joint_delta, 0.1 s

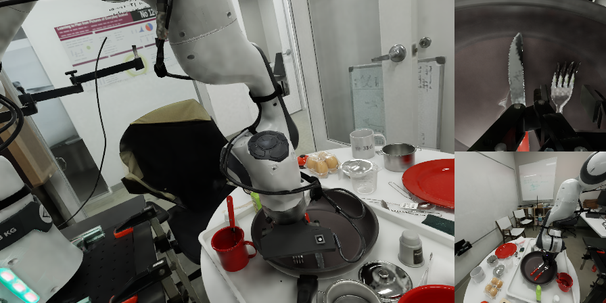R joints -21 60 15 -116 71 179 -142, 483 -54 30, 14 23 -96, -85 53 0, 41. Camera 240 -477 510, 31 89 -35, 87 -41 -28

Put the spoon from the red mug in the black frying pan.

R504498496500497496505501
